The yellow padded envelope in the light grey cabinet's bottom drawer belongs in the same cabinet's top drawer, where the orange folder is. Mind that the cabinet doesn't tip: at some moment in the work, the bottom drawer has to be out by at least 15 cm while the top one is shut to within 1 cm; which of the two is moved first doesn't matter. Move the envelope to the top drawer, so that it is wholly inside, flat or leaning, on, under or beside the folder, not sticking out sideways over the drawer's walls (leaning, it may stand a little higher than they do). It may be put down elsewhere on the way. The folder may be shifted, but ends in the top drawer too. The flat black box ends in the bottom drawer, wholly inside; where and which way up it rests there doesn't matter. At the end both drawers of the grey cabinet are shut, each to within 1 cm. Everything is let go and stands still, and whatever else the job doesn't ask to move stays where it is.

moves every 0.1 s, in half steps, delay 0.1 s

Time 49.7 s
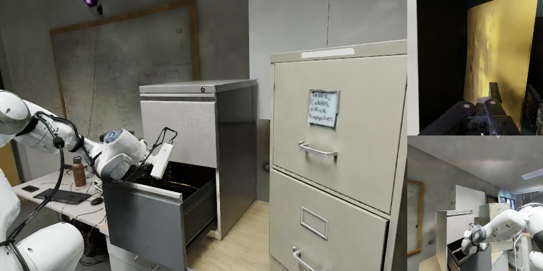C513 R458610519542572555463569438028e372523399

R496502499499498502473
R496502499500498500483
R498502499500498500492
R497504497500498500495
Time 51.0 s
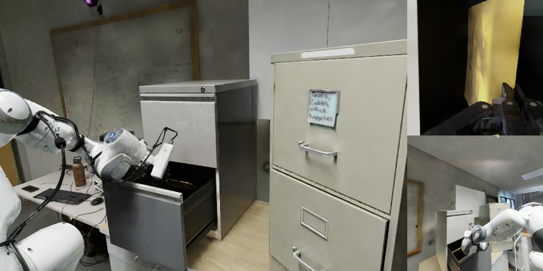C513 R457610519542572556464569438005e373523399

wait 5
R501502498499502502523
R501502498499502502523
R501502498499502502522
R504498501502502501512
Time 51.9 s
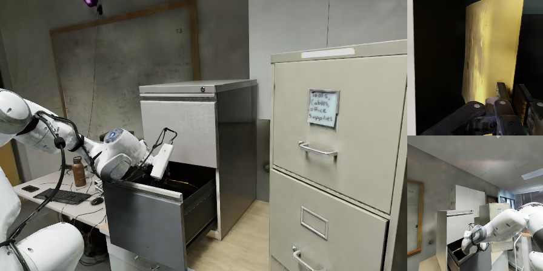C513 R457611518541573555464569437020e372523399

R506494502
R506494502
R505494504
R503496503
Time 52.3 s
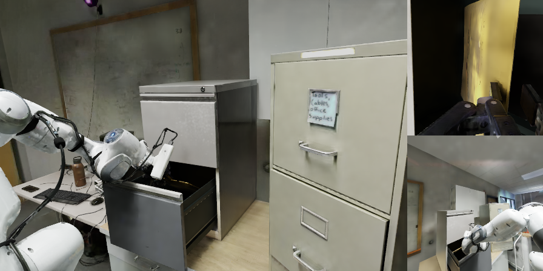C513 R457611518541573555463568437028e372523399

R501496502
R501496502
R501496502
R501496502
R504502507
R507506512
R508512515
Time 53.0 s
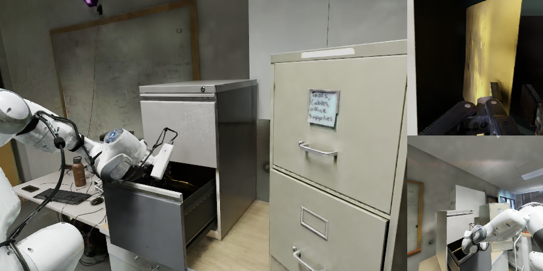C513 R457611518541572555463569438028e373523399

R509512519
R509512521
R508512523
R505510520
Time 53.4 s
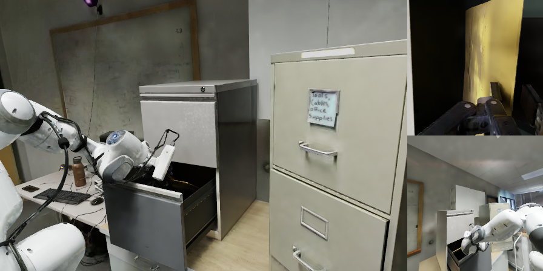C513 R459612519542572555462569438028e374523401

R502506515
R501504513
R499502510501498498472
R498504508499498498472
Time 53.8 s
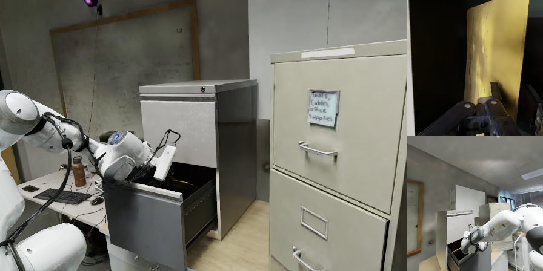C513 R460613521542572555462569439027e375524402

R498504508498498499475
R500504506498498499485
R500504506498498499487
R501504504498498499487
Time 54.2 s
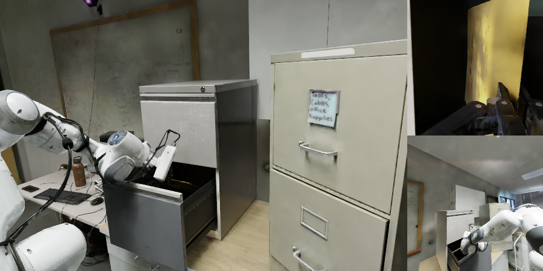C513 R459613521542572556462569438013e375524403

R499502504498498499487
R499502504
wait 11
R489482487
R481462472
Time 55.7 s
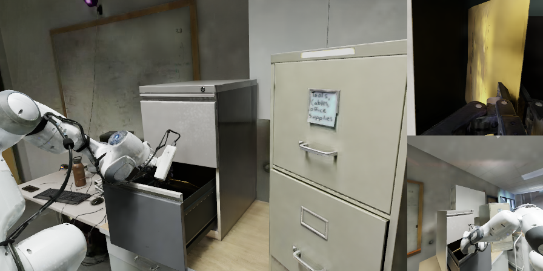C513 R460613522541572556463569438013e375524402

R470436452
R460418435
R457414423
R459414416500506500490
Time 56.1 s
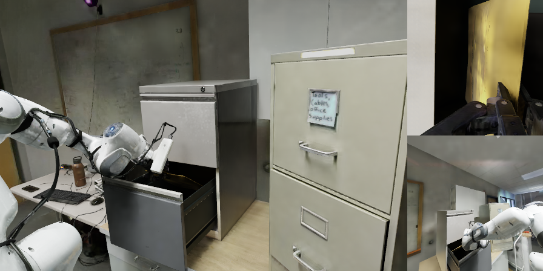C513 R455604518539572557465569437013e370522395

R460412412499510498490
R459408409497512497490
R451396403495516495490e384558388
R442384396493518494490e381574385
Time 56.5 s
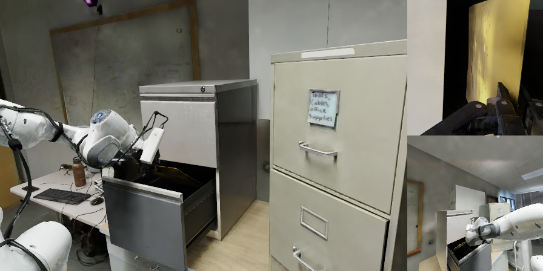C513 R448592509538574556465567435013e359524381

R435376390492520492490
R435372386492522492490
R435372384493524490490
R437372385492524492490
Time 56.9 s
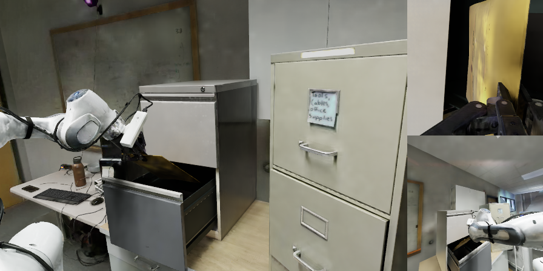C513 R437577498542576549465563431013e345533368

R440364396498522491490
R443356407503522490490
R452344426512520489490
R459338441520518489490
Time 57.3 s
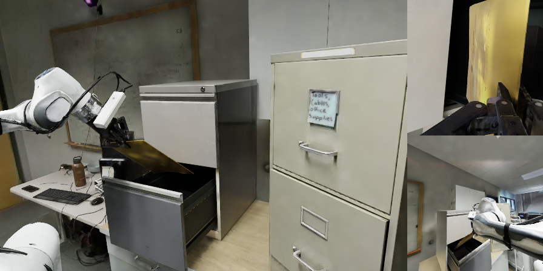C513 R427559485549576544465563431013e336543359

R464332452524518488490
R468330458529516487490
R469328462530516488490
R471326463530516488490
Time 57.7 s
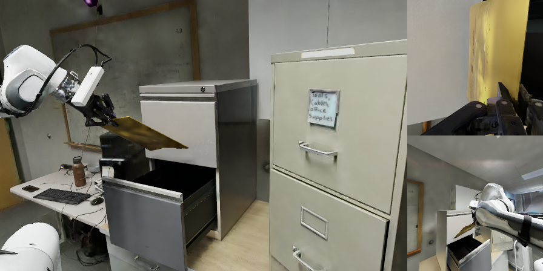C513 R421537482557566549469572438013e333549356

R473326461530516488490
R474324459531516486490
R474322459533516486490
R474322459532516488490
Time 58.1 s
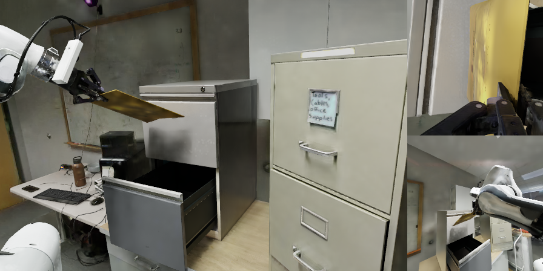C513 R415514480563554555475582448013e332550357

R486328467532514490490e513476514
R499336475534512491490
R530376498530506498490
R559412521527500501490
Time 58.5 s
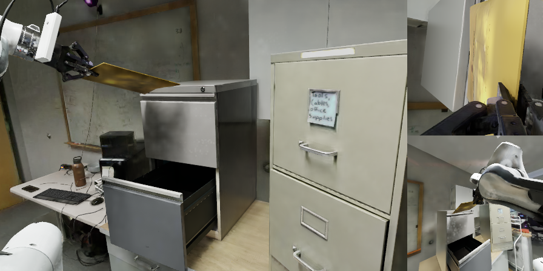C513 R412494479569541559482589458013e333550360

R574440533521496506490
R581462544520492510490
R580476549518488511490
R578484553516484511490
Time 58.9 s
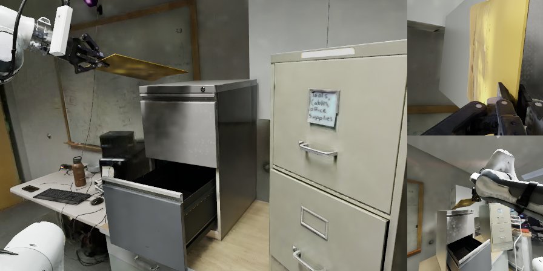C513 R421488485569537562484592464013e336545364

R559484535514488510490
R558486537514488508490
R561488540514486508490
R570490547514486508490
